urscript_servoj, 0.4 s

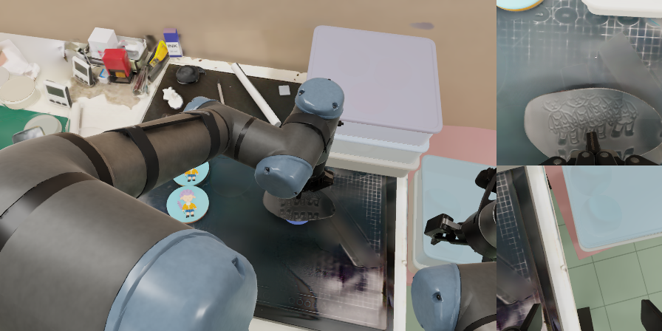R joints -72 -64 -139 -58 85 27, 350 -298 165, 18 -3 -98, -17 -99 0, 88. L joints -104 -100 -119 -51 90 -21, 436 7 88, 0 0 -100, 13 -99 0, 0. Camera -6 10 875, 52 13 -85, 25 -97 0
servoj([-1.2573, -1.1228, -2.4272, -1.0046, 1.4903, 0.4739]) # right
rq_move(0) # right
servoj([-1.8071, -1.7482, -2.0694, -0.8982, 1.5722, -0.3694]) # left
rq_move(255) # left

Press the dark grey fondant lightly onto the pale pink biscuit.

servoj([-1.7672, -1.6763, -2.0574, -0.9828, 1.5723, -0.3294]) # left
rq_move(139) # left
